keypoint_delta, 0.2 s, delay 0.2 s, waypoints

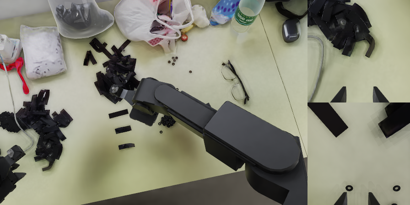R -14 895 223, -1 100 0, 39 0 92, 20. L -341 831 51, 27 93 25, 66 1 -75, 26. Camera 926, 0 96 27, 100 0 0

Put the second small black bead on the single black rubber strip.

R504505502499499495504500503 L500500501503500495497500502
